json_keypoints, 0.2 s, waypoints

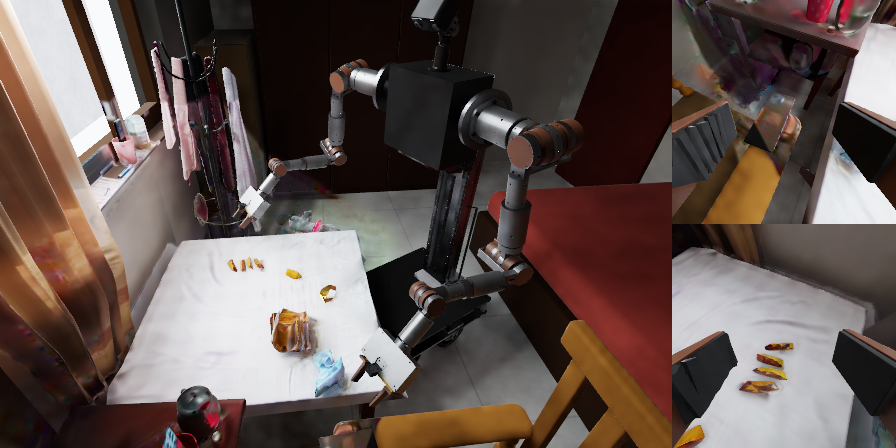R 666 -466 224, 74 -1 -67, 1 -100 2, 72. L 665 458 219, 74 0 -67, 0 -100 0, 72. Base. Camera 1020 875 1111, -44 -70 -56, -85 53 0
{"right": {"points": [577.5, -464.9, 304.9, 665.9, -420.0, 223.1, 666.4, -512.0, 224.9]}, "left": {"points": [576.6, 458.5, 299.3, 665.3, 412.4, 218.5, 665.5, 504.4, 218.6]}, "base": [0.0, 0.0, 0.000]}

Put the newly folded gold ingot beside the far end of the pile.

{"right": {"points": [577.2, -464.8, 304.7, 665.6, -419.9, 222.9, 666.1, -511.9, 224.8]}, "left": {"points": [577.2, 458.3, 300.1, 665.8, 412.2, 219.1, 665.9, 504.2, 219.2]}, "base": [9.4, 1.4, 0.019]}
